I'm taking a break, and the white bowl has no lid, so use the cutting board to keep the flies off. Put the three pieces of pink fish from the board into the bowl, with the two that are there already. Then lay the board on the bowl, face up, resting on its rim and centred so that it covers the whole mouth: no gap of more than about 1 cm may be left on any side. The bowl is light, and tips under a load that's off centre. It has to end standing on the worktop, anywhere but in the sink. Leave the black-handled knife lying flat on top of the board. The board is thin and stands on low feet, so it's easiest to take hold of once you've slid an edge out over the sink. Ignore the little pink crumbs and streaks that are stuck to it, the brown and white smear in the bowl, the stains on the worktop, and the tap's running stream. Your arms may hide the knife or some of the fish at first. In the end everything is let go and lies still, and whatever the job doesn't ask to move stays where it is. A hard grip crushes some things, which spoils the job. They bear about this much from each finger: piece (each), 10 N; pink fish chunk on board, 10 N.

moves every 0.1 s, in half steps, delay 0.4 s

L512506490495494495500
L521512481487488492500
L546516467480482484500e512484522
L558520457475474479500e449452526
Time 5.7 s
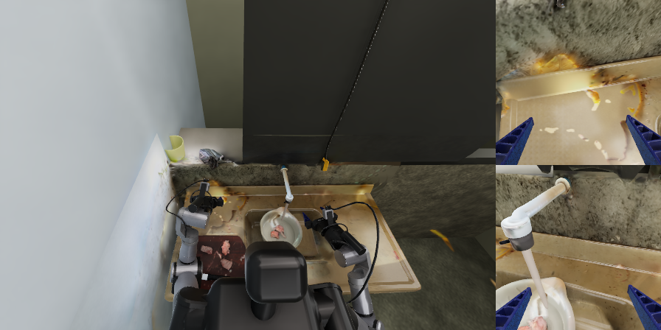C547 R593729383470529591595499532104e619738263 L459730402509558581599499490104e444737309

L566524448469472480493
L563530442465468482493
L562536434463460479494e442380545
L563536430463458479500e476394545
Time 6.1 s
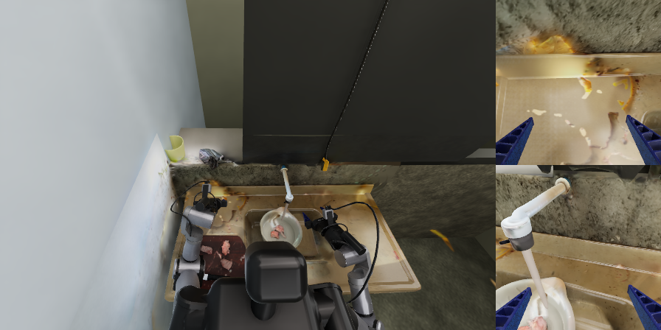C547 R593729383470529591595499532104e619738263 L467734396506568573599486505104e442732312

L561534429467456482500e501410541
L558528433470458485500
L559524431474458485495
L557524429474458487495e532452528
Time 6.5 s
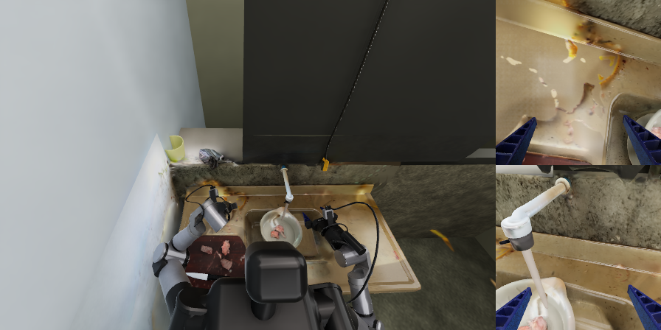C547 R593729383470529591595499532104e619738263 L481740383502583556590474535096e431714320

L553524426477458490500e536456526
L551522426479454492500
L552522422479454494500
L548520419480454497500
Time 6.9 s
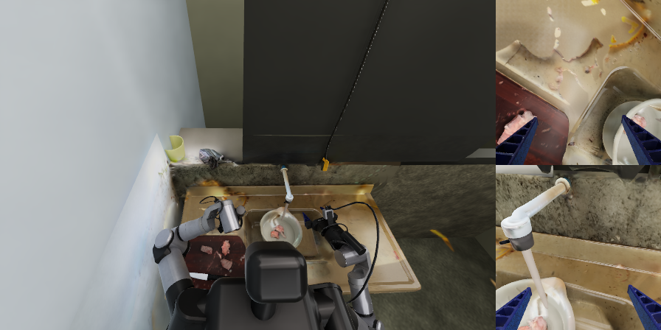C547 R593729383470529591595499532104e619738263 L493746368498593536570475567092e435702327

L544520418480454499500e548478516
L544520418482454501500
L541518426484456501500
L537516427484460499500
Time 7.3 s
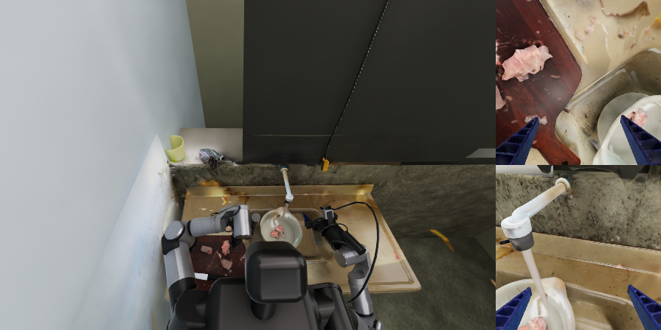C547 R593729383470529591595499532104e619738263 L504751351493598520539484591092e444698331

L525512449488470500500e521480506
L518508467492482501500e511468506
L506502489498490502500
hold
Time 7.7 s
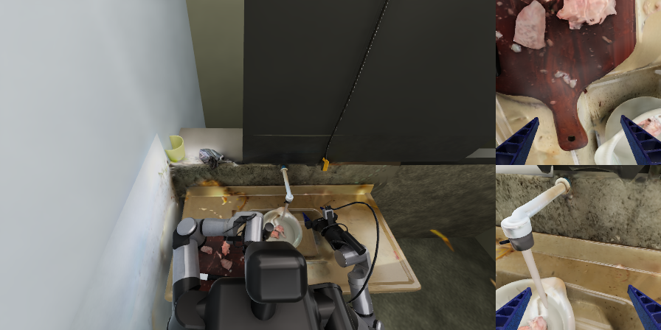C547 R593729383470529591595499532104e619738263 L512754335490599504506497600092e453696333

hold
hold
L514526500500500500495
L526550500500500500495
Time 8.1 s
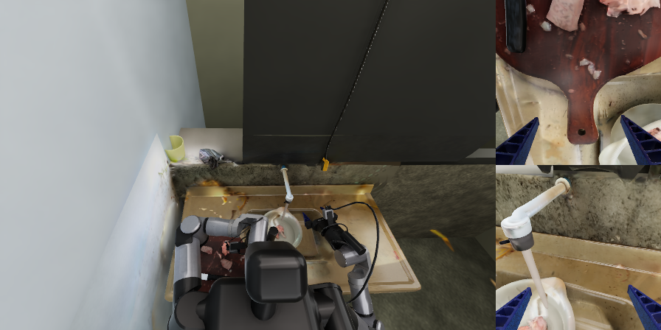C547 R593729383470529591595499532104e619738263 L514755330490599499498500600092e456694334

L533580499500500500490e526516500
L534596502500498500492e531520499
L516584503500500502491
L502564498498500502494
L498534500500500502460
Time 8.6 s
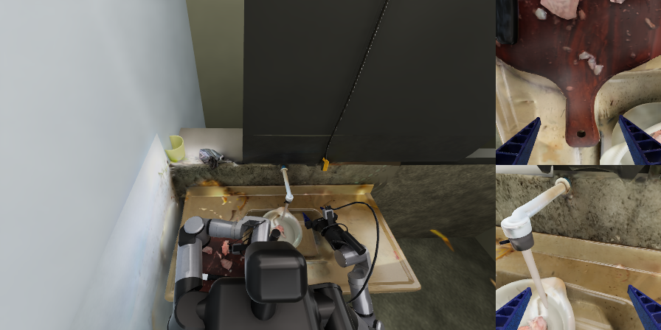C547 R593729383470529591595499532104e619738263 L520765330491600500498500600084e459697334

L500512498500500502460e504488503
L502502500500500500471e501478504
L500500500500500500478
L494500501500508500478
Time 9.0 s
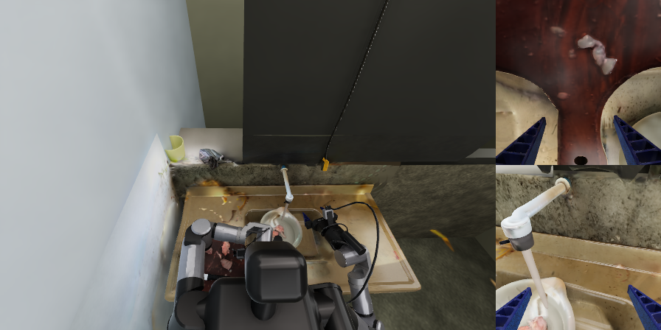C547 R593729383470529591595499532104e619738263 L522778331489599499498500600062e462700334

L488500500500514498478
L480500501500524500490
L476500500500532500490
L472500499500534500490
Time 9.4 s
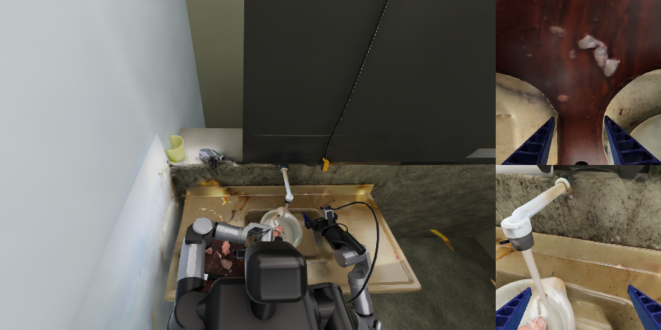C547 R593729383470529591595499532104e619738263 L522778331489599500500500600056e461699334

L472500499500534500490
L472500499502534500490
L472500499502536500490
L472502497500536500490
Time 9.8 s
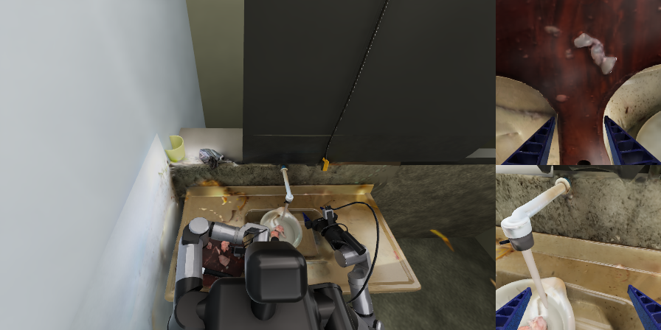C547 R593729383470529591595499532104e619738263 L517778330490599501520501598056e457698334

L472500497500536500490
L470500499500536500490
L472500499500534500490
L472500499500534500490
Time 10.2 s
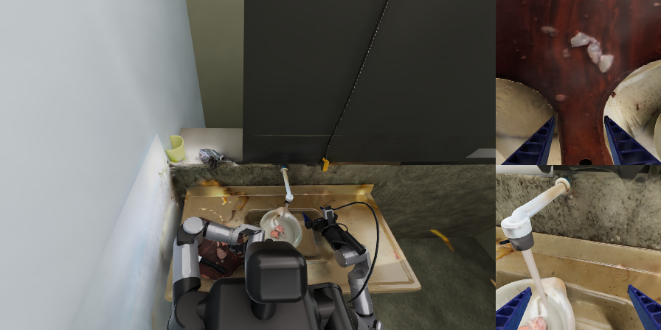C547 R593729383470529591595499532104e619738263 L512778330491599504545500589056e452696333

L472500497500536500490
L474500498502536500490
L474500498502536500490
L474500498500536500490
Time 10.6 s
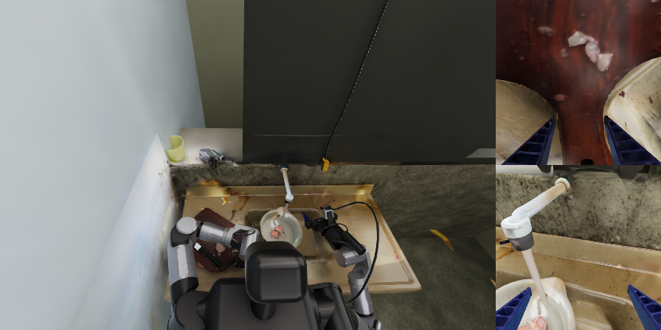C547 R593729383470529591595499532104e619738263 L506778330492600506566501575056e446695332

L472500497500534500490
L472500497500536500490
L474500496500536500490e468502486
L474500496500534500490e468504484
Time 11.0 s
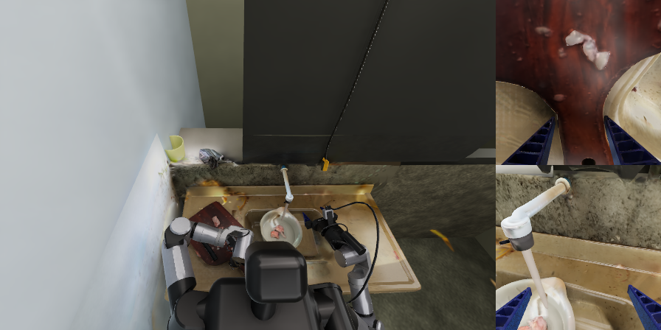C547 R593729383470529591595499532104e619738263 L501778330494599509584500555056e440693330

L475500494498536500490
L476500496498534500490
L481500495498530500490
L485500495500522500490
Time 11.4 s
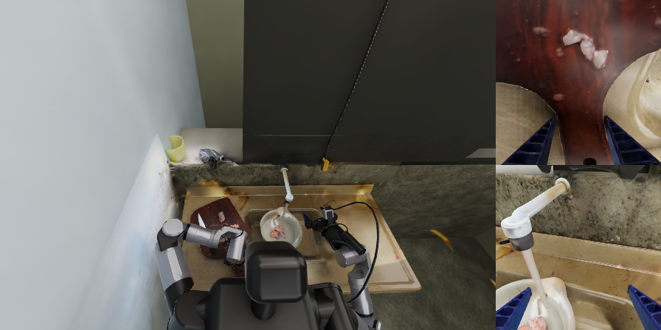C547 R593729383470529591595499532104e619738263 L495778329496599510595501531056e434692328

L489500496500516498490
L492500497500510498490
hold
hold
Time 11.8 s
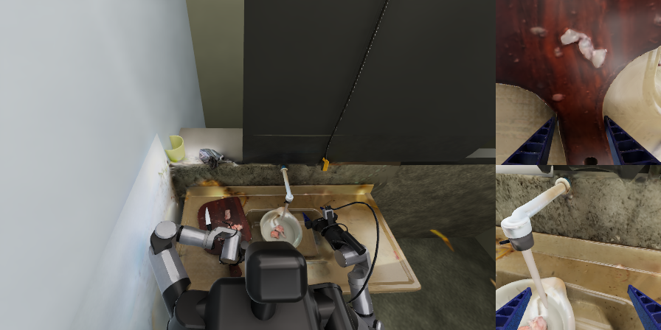C547 R593729383470529591595499532104e619738263 L491778329498599510599501511056e429691325

hold
hold
hold
hold
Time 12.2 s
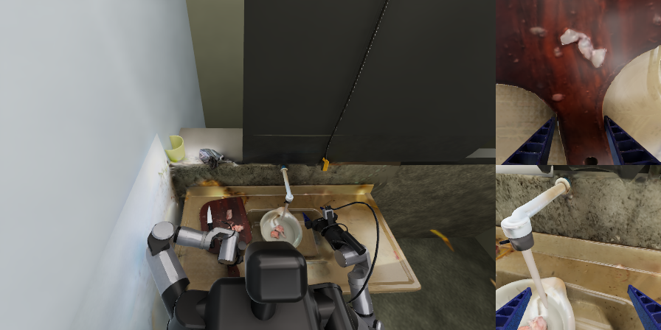C547 R593729383470529591595499532104e619738263 L490778329499599511600500507055e427690324

L503500496500506500490
L503500494500512500490
L503500494500516500490
L503500492498518500490
L503500492498516500490
L505498495500512500490
L505498497500506500490
L504498499
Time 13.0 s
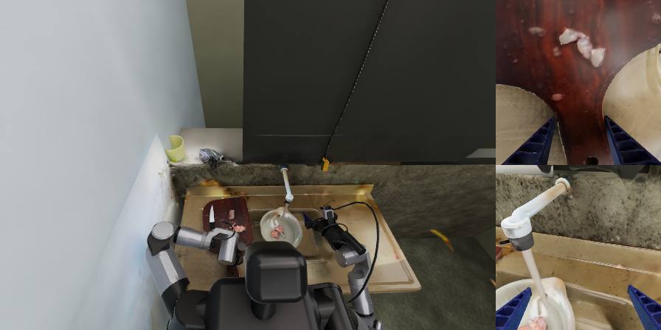C547 R593729383470529591595499532104e619738263 L490778328500599511600501497056e427690324

hold
hold
hold
hold
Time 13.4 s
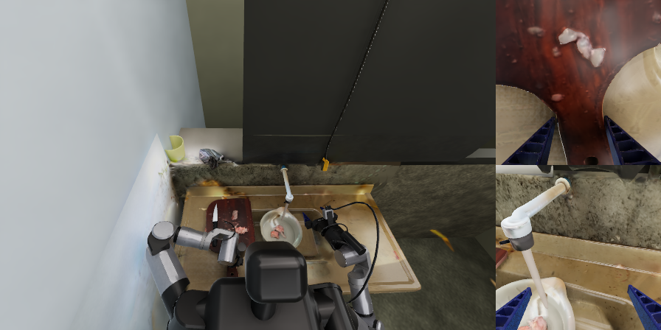C547 R593729383470529591595499532104e619738263 L490778327500599510600501492055e427690324

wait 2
L500498500500502500520
L500498500500502500520
L500474500500498500516
L498450500
L493426531506506499500
L484416558509512497500
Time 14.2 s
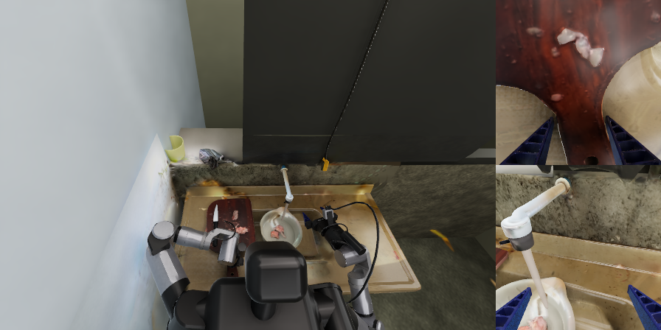C547 R593729383470529591595499532104e619738263 L490778327500599510600501490072e427688324

L476442595513516496496
L469476621517518497500
L465492620515518496494e475514481
L464494614513516496500e480520486
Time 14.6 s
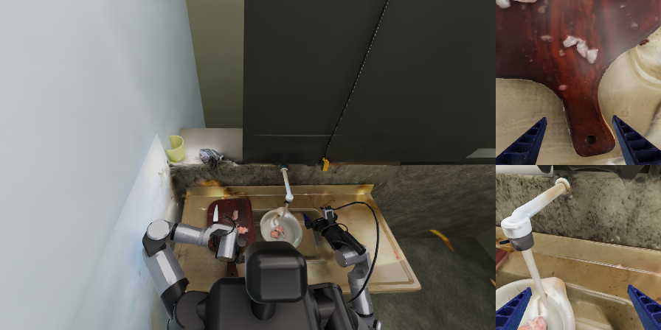C547 R593729383470529591595499532104e619738263 L489765331502599512599500485074e425683322

L473498587509510497500
L480498559506506499500
L489500529
L494502511
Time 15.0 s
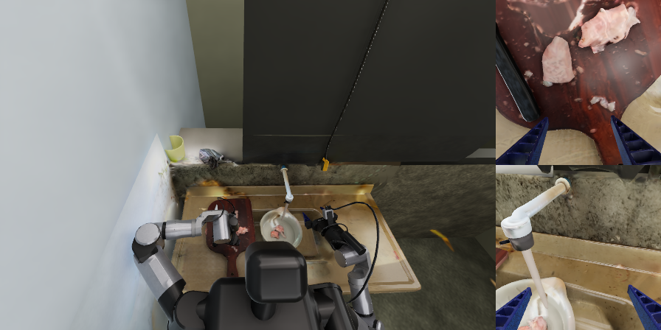C547 R593729383470529591595499532104e619738263 L483761355507597522595500469068e420681319

L495502503
L496502501
hold
hold
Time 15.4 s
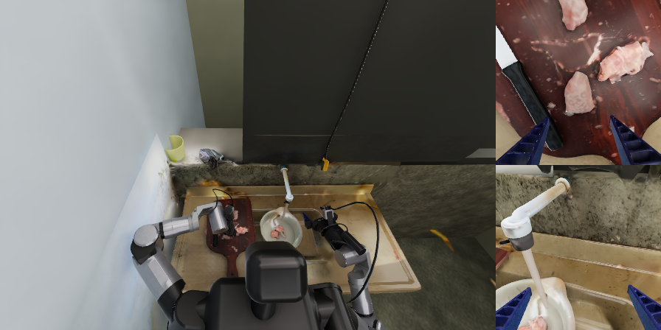C547 R593729383470529591595499532104e619738263 L481760363508597524594501466068e419682318

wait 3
L501516504500498500494
L503532509500496500494
L505550509498496500490
L504558511500494500493
L503550509498494500493
L503538505
L501520504500498500473
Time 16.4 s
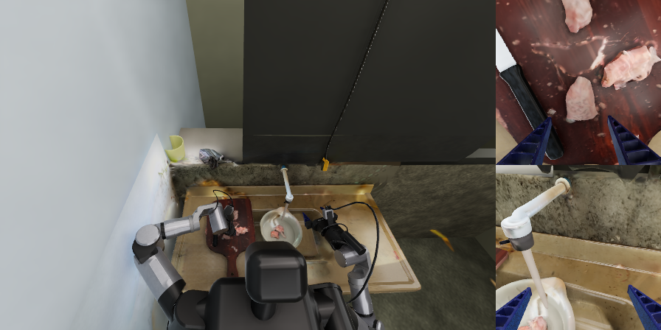C547 R593729383470529591595499532104e619738263 L481766365508596525595500468060e420685319

L500508498500500502475
L500502498500500500486
hold
L509476495
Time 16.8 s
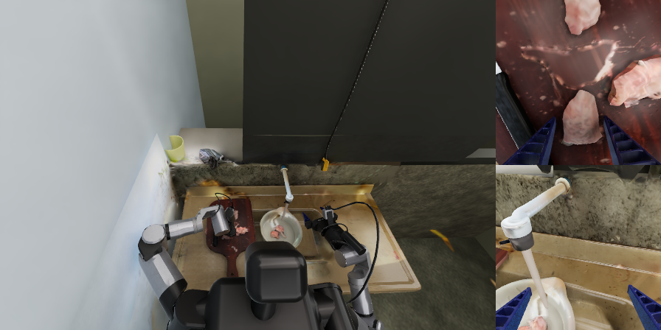C547 R593729383470529591595499532104e619738263 L482773367507597525596500471043e422689321

L515450494
L518438499
L516444499
L511468498e504498503
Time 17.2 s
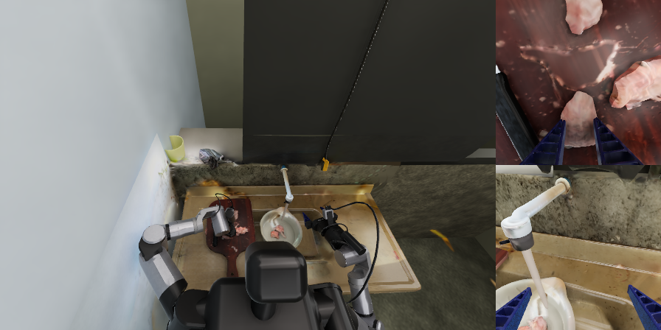C547 R593729383470529591595499532104e619738263 L482773366507597524596500471031e422688321

L504488501e502506502
hold
hold
hold
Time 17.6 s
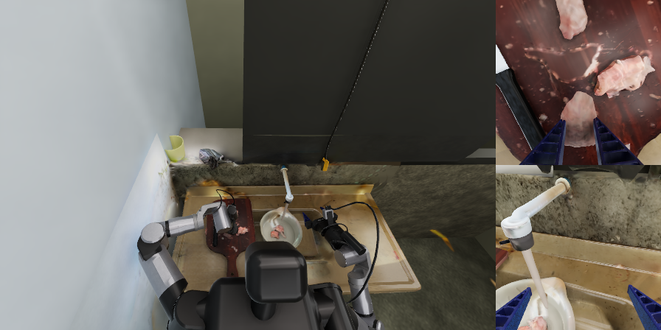C547 R593729383470529591595499532104e619738263 L485762366507596525596500471031e423685321

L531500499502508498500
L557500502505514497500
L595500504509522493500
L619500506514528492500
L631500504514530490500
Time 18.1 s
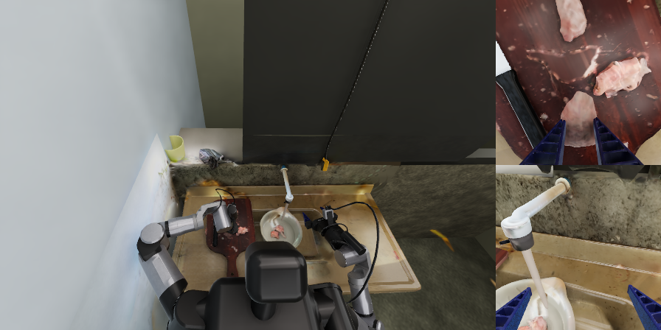C547 R593729383470529591595499532104e619738263 L487763365508596525595500470031e425686323

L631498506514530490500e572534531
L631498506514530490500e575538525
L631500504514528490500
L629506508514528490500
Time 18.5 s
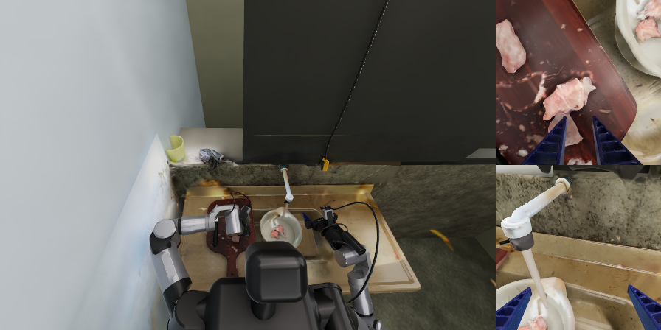C547 R593729383470529591595499532104e619738263 L510763366519593531588498452030e435690328

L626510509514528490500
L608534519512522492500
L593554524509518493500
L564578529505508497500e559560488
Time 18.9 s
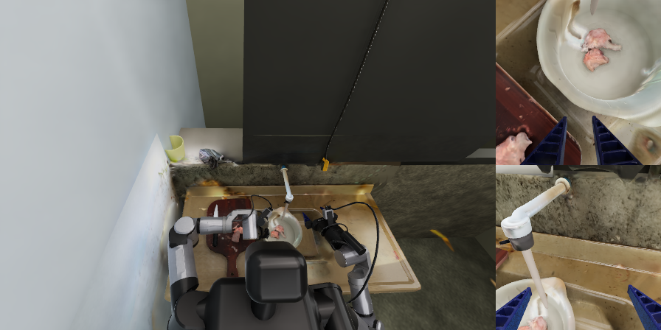C547 R593729383470529591595499532104e619738263 L538763367533588535574498433030e451696333

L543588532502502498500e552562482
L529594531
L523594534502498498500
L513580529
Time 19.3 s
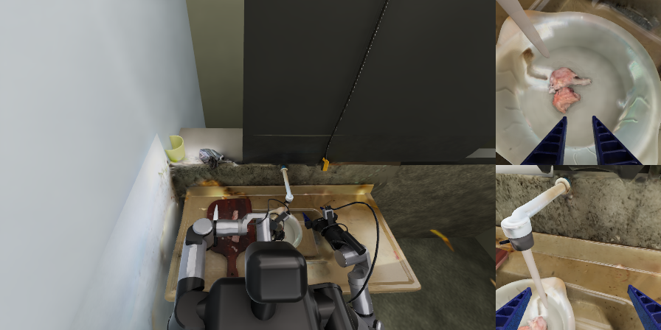C547 R593729383470529591595499532104e619738263 L558772371543583536564501423030e466703333

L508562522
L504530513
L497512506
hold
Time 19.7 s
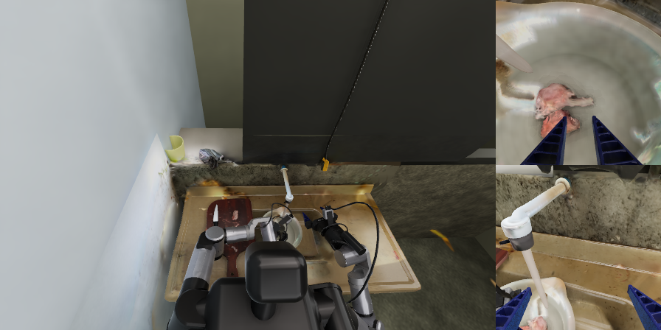C547 R593729383470529591595499532104e619738263 L564790377544582536563500423030e475713329

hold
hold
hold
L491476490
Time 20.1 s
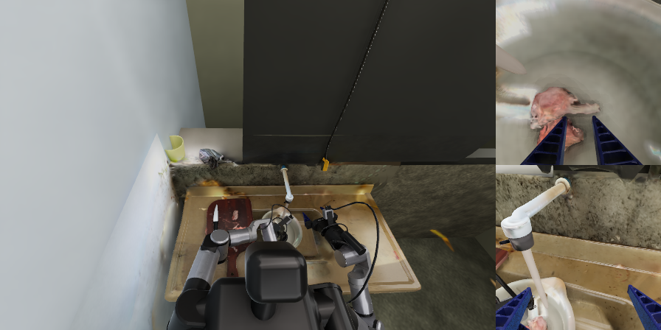C547 R593729383470529591595499532104e619738263 L565794378544582537564500423030e478715327

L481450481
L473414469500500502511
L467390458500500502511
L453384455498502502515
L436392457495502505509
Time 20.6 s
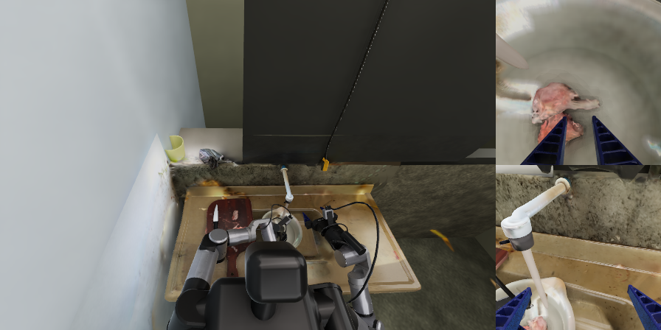C547 R593729383470529591595499532104e619738263 L562790377543583537565500424030e474712329

L410418466494500509511
L393440472492500509507e414472495
L376466479490498512509e409486484
L374480480488496512506
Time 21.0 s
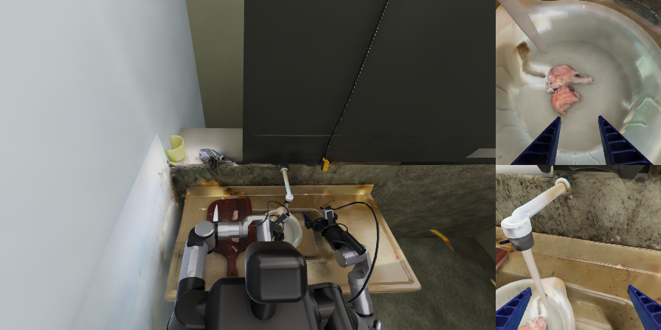C547 R593729383470529591595499532104e619738263 L551769368539585534566500425047e460703332

L371488484487496514508
L371488484489496514506
L375488485490496512508
L377488485490496512505
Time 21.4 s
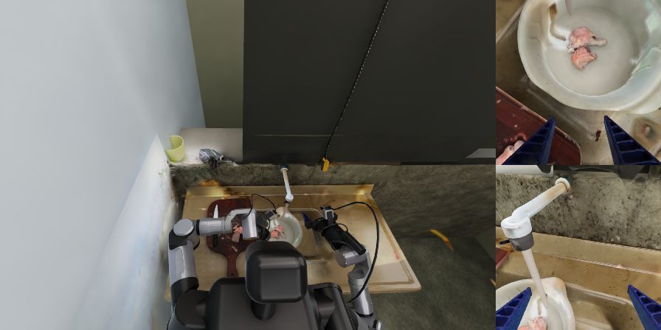C547 R593729383470529591595499532104e619738263 L526761363531591528567500426058e443697330

L406490490492496511505e450496469
L436494493495498507500e469504478
L472496495
L490498500
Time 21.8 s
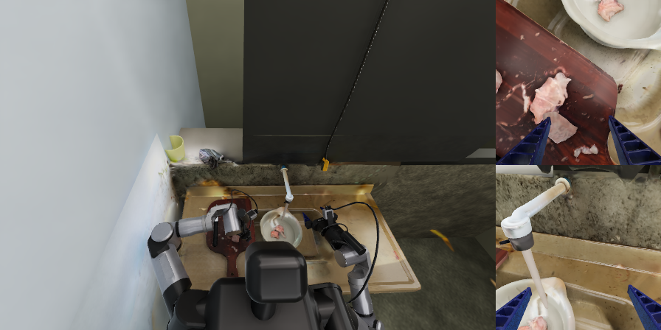C547 R593729383470529591595499532104e619738263 L500759360521595520569500427067e428693324

hold
hold
L502502500500492500500
L502506500500482500500
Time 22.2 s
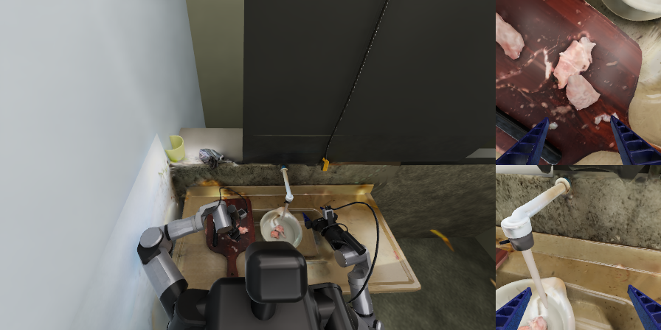C547 R593729383470529591595499532104e619738263 L492758359518597518570501428069e422692321

L504514501500468500495
L506522499500456500495
L509526497500452502492
L509526497500450502494
L508534503500462500493
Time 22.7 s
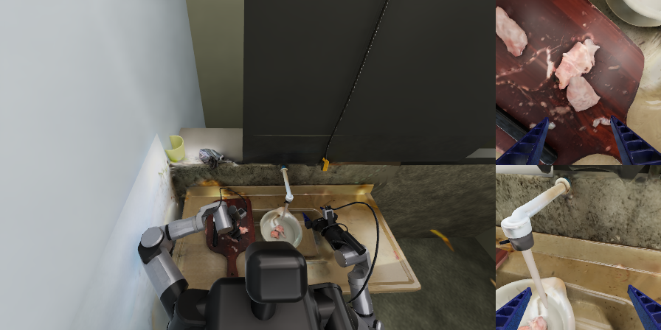C547 R593729383470529591595499532104e619738263 L492759360516596521579500439068e424693322

L507542509500472500495
L502550511498484502494
L502550511
L499530508500500500481
